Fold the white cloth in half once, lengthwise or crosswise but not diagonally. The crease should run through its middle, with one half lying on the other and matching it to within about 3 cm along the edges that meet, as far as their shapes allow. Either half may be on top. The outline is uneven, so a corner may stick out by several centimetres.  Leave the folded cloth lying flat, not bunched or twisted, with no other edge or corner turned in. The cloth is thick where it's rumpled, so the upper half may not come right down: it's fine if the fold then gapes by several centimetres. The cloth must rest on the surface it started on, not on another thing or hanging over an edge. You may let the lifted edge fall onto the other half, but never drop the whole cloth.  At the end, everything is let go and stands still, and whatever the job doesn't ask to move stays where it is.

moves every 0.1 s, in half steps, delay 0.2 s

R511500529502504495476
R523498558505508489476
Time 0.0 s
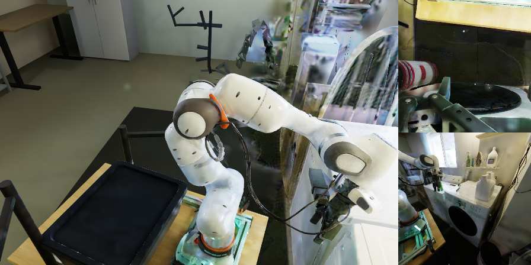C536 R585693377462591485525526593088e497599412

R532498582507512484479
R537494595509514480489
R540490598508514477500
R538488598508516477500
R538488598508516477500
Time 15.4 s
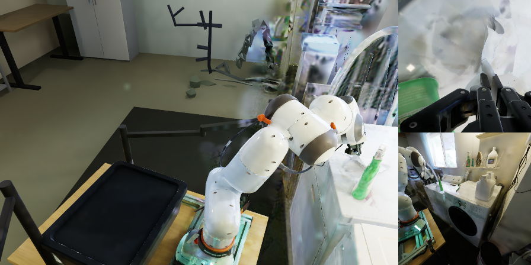C536 R679706491550586512565454561008e566614407

R524376515491500505492
R527384518491502505492
R532388523491502505492
R534392528493500506492
R529426528496500505492
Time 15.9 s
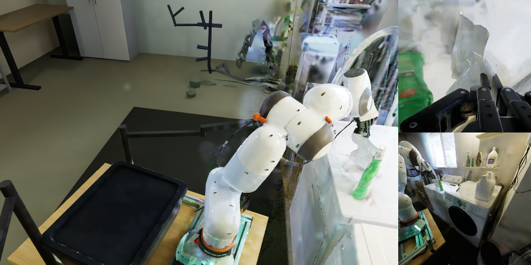C536 R682684493547588507566460563008e564612409

R525462522
R521492516
R519502511
R516502507
R515496506
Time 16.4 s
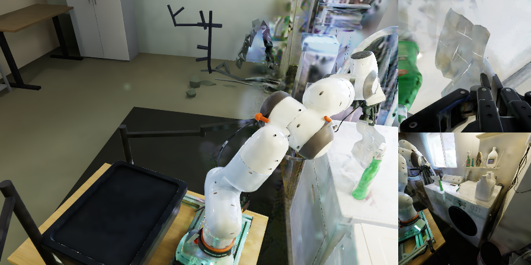C536 R684672496545589504567463565008e565614412

R511492505
R508494501
R504496500
R503498497
R502500496
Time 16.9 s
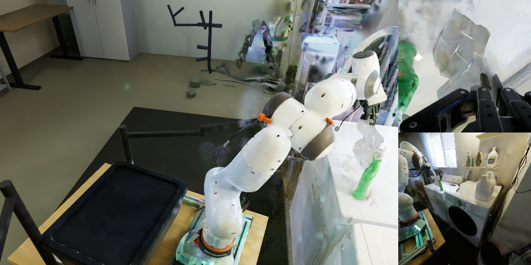C536 R686672497544589505567463564008e567616413

R502500496
hold
hold
R520516513
R539530530
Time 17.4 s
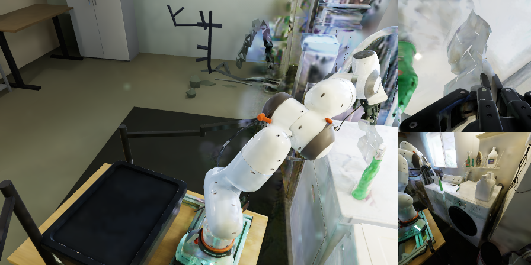C536 R686672497545589504567463564008e568616414

R558538547
R572540560
R580542566506502501492
R584542568508502497492
R582550562511500494492
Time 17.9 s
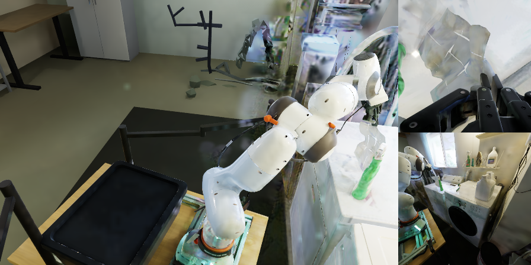C536 R692677502546589503567464565008e573623419

R578556556512500492492
R569558546513500490492
R560554537514500489492
R550544531514500489492
R537524521512500492492
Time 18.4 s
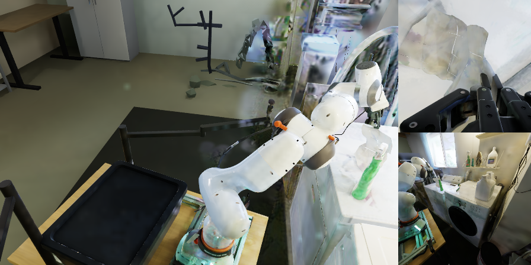C536 R704688512548588506566460564008e581639429

R528516517510502493492
R520512513509502495492
R519514513508502497492
R517516512508502497492
R517514510506502496492
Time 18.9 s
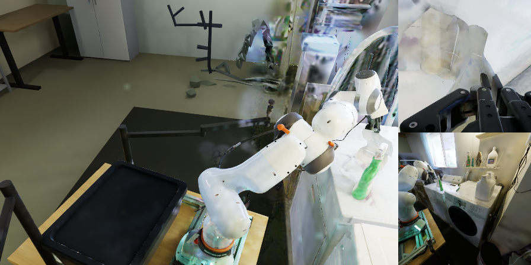C536 R708695514550586509564457563008e583646431

R517514510506502496492
R517512510506502496492
R517512510507502494492
R516506507507502494492
R515500506506504496492
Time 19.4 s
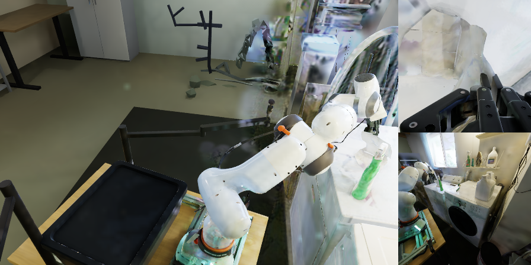C536 R708700515550586509564457563008e584648432

R514496504508504497492
R511492505508504497492
R509494504508504497492
R509494504508504497492
R510496502505504498492
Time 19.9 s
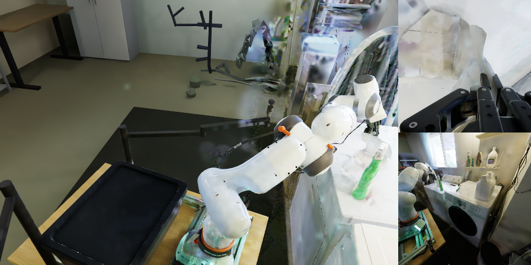C536 R709701515550586509564456563008e584649433

R506498501
R504500500
hold
hold
hold
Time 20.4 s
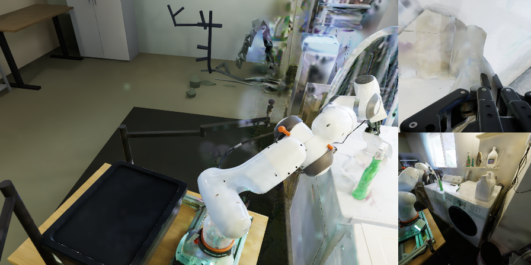C536 R710700516551585510564454561008e585650433

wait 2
R478504481497498503492
R453508462495498507492
R431516443492500508492
R412518426489500510492
R420512434490500509492
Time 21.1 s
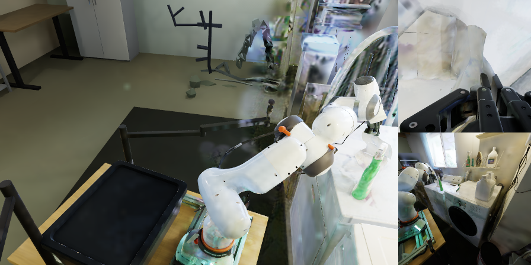C536 R710701515551585511564454561008e584648431

R412520433493500506492
R404530431498498504492
R411532439
R408542431497498501492
R406548430499500497492
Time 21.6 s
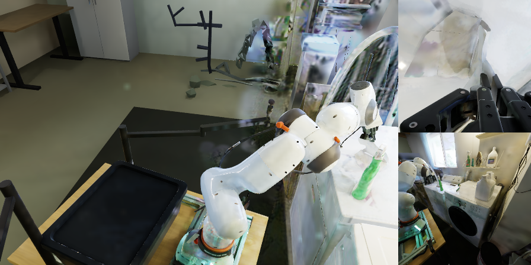C536 R702705508550586510565455561008e582636422

R415540441
R414550436497500497492
R419554436497500497492
R429544443
R436546448499500497492
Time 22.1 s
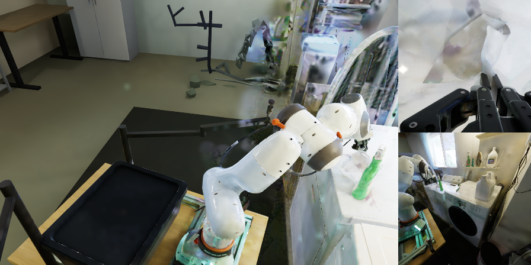C536 R693714501551585512564453560008e578627416

R442542453
R447540457499500497492
R451532463
R457526468
R461520474
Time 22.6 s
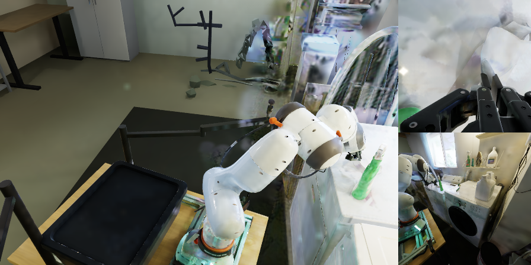C536 R687723496553584514563450560008e576624414

R464514478
R467514481
R469514482
R469514482
R470514484
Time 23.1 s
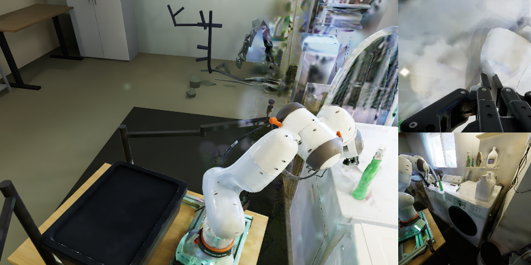C536 R685728494553584513563450560008e576625414

R472510485
R473506486
R474504489
R474502489
R477500488
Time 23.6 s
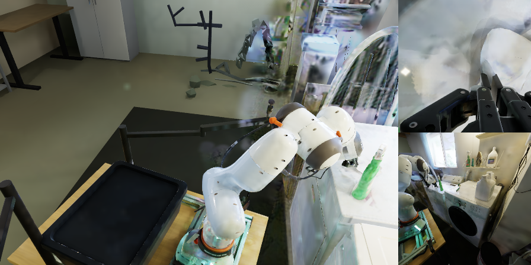C536 R684730494553584513563450560008e576625414

R481496489
R489492491
R493494495
R499496497
hold
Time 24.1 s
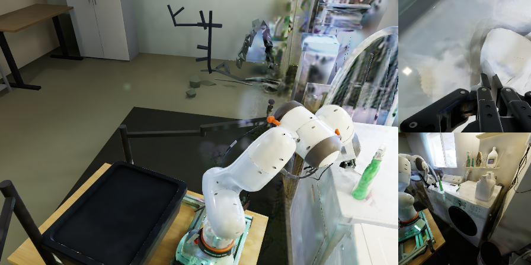C536 R681730492553584513563451560008e575623414

R502504501
R503504503
R503504503
R503504503
R503504503
R503504503
R503504503
R503504503
R503504503
R503504503
R503502503
R503502503
R505500502
R505498502
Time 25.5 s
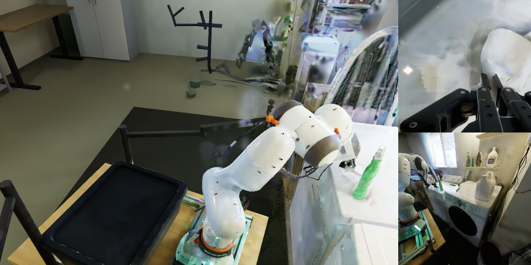C536 R681730492553584512563451561008e574622414

R505498502
R505498502
hold
R501500503503500499528
R499500502501500498528
R500500500501500498526
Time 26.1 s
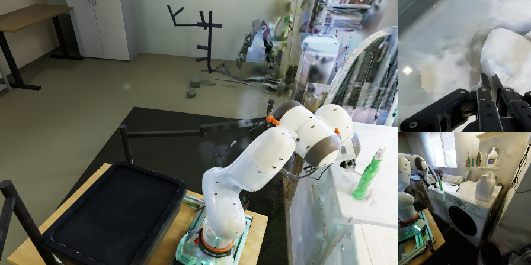C536 R681730492553584512563451560009e574623414

R498500499500500500516
R499500497500500500507
hold
hold
hold
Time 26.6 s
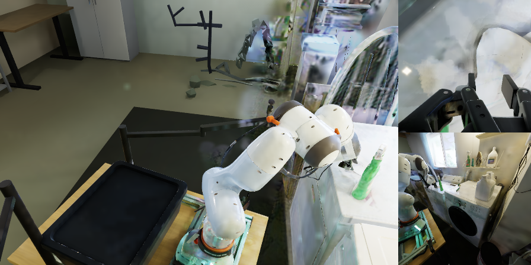C536 R681730492554583513563450560036e574622414

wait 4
R482472496
R466444494497500503500
R470414504495498511500
R473396512491496520500
R484388517486494527500
R495390522485492528500
R497426516488492521500
R497462507494492515500
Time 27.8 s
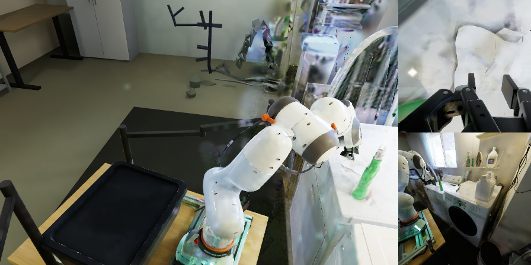C536 R680715496547587511566456561036e570618413

R494492499495494511500
R492506494498496510500
R491508496498496510500
R493506497498496510500
R494502499499496508500
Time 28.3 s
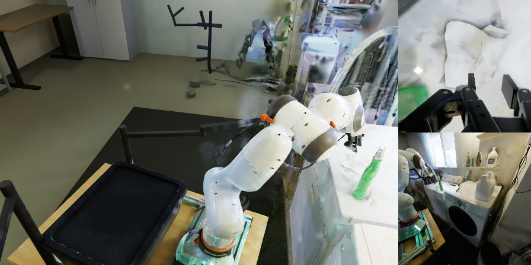C536 R680708498544590509567461563036e570618413

hold
hold
hold
hold
hold
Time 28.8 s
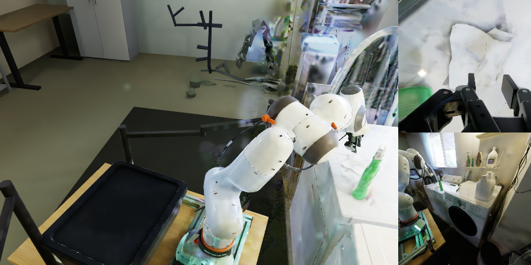C536 R679708498540591509568464564036e570618413

hold
hold
hold
hold
hold
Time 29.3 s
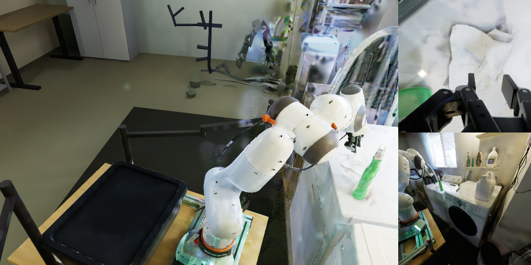C536 R679708498540591510568464564036e570618413

hold
hold
hold
hold
hold
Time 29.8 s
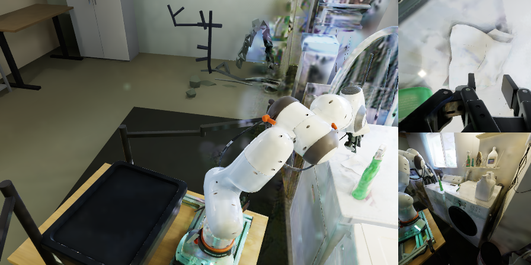C536 R679708498540591510568464564036e570618413

hold
hold
hold
hold
hold
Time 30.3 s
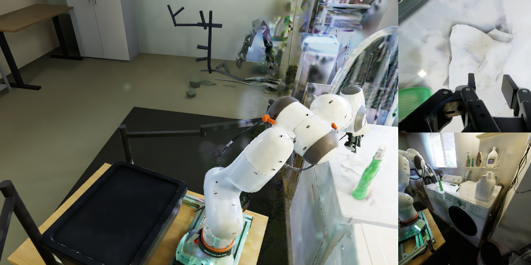C536 R679708498540591510568464564036e570618413

done
